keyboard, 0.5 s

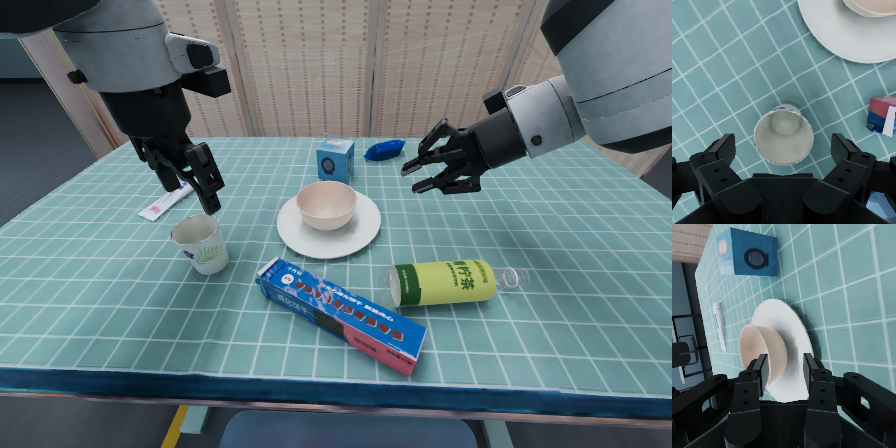R 137 258 402, -75 62 23, 59 79 -18, 32. L -214 227 312, -4 100 4, 84 5 -54, 85. Camera 362, -1 67 74, 100 2 0

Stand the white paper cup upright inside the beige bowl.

R> r1 L> a8 f21 s1 k1 q4 l1
